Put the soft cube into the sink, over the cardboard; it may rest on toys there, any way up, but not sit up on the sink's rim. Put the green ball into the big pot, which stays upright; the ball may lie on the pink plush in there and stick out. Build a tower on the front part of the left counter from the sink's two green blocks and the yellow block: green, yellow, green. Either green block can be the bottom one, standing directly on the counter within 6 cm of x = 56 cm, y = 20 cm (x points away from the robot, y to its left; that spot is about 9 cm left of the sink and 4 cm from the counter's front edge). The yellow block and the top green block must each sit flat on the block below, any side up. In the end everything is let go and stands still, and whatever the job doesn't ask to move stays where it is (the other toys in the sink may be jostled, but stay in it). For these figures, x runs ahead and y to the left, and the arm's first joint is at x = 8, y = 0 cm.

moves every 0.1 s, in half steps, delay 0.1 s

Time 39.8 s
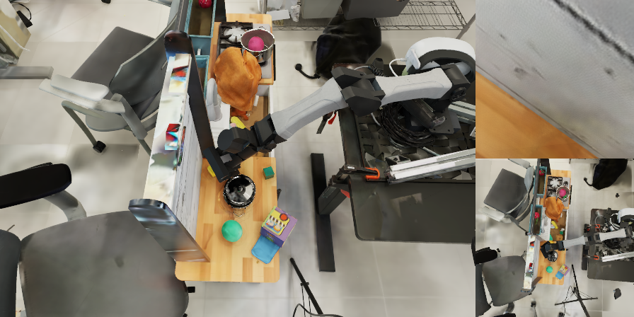C563 R484730359430570485452469582050

R502504502
R502504502
R504506500
R504506498
R504504498
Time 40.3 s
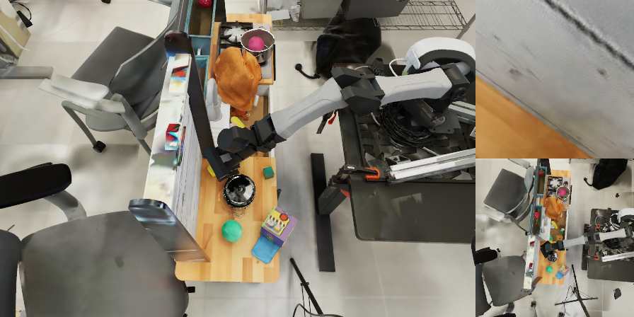C563 R483730359429569485452469582050

R504504498
R504504498
R504504498
R504504498498498498493
R504504498500498498493
R504504498500500498487
R504502500500500498487
R504502502500500498487
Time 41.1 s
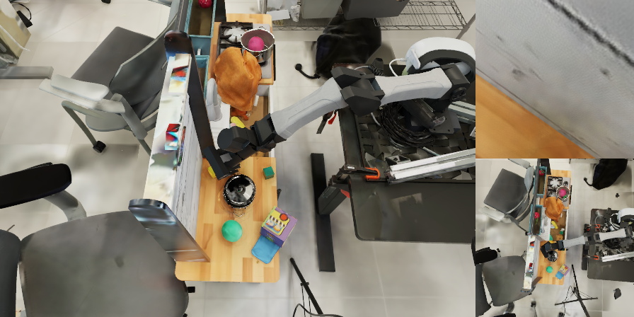C563 R483730359430569484452470582033

R504504502502500498487
R504504502502500498487
R504504502502500498487
R504504502502500498493
R504504502502500498493
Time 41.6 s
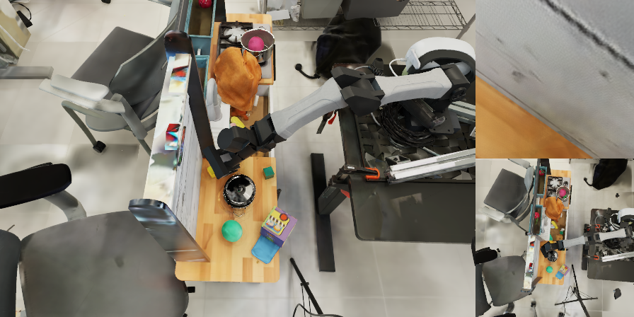C563 R483729359429569483452470582031

R504504502502500498493
R504504502
R504504502
R504504502
R504504502
R504504502
R504504502
R504504500
R504504500
R504504500
R504504500
R504504500
R504504500
R502498500
R500492500500500500490
R480438495497500510490
R460384492495500518490
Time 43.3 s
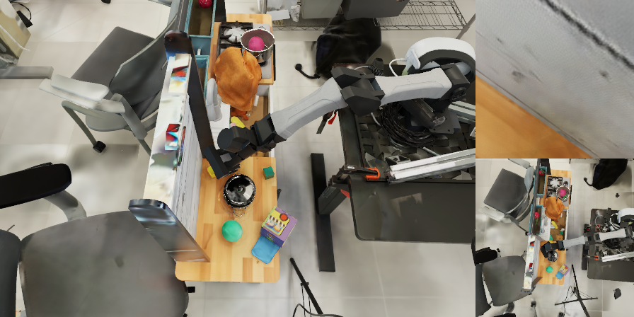C563 R483729359429569483452470582031

R464392492497500518490
R464404492497500516487
R464412492497500518487
R462414492495500518493
R462408492495500520493
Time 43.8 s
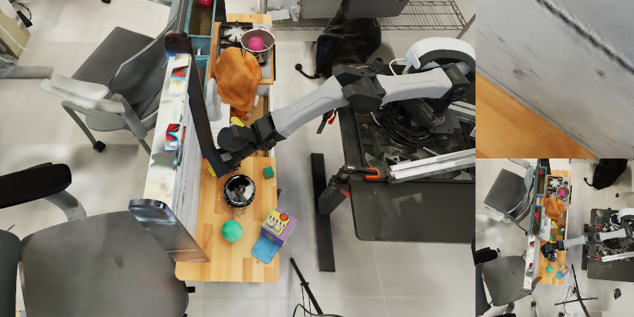C563 R484728359431570484451471582028

R464404492495500518493
R468394494497500518490
R468384494497500518490
R472370494497500518490
R468354492495500522490
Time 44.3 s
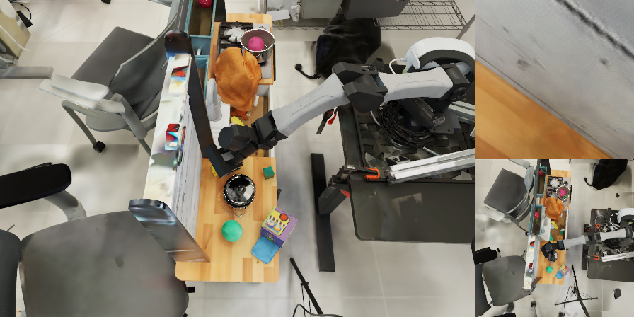C563 R487727360433573484450472582028

R470326492495500524490
R472302492494500526490
R487302489494502526490
R503312486492506526490
R523356485493508524490
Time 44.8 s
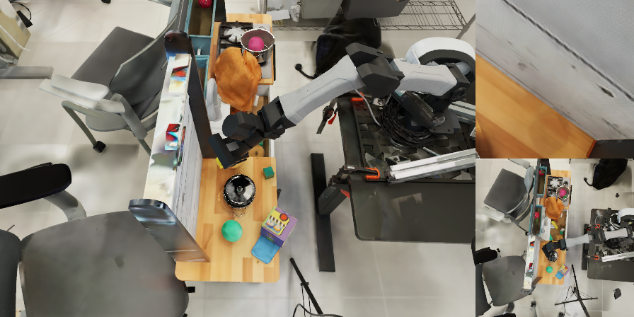C563 R493711361435574485449472582028

R533398490493512524490
R541428482490514525490
R544440474488516527490
R542434470488518531490
R534420470486520537490
